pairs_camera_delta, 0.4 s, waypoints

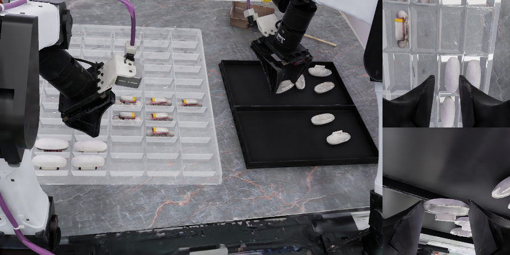R 211 -105 988, -20 64 74, 81 -32 49, 58. L -180 -8 792, 47 53 71, 15 75 -65, 32. Camera 713, 16 -62 -77

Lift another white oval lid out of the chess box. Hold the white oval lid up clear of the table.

R: position x=-34 y=-16 z=-42 rotation rx=+10.8 ry=-17.6 rz=+5.5 grip=-11 | L: position x=+34 y=-27 z=-7 rotation rx=-10.0 ry=+2.4 rz=-21.9 grip=+8
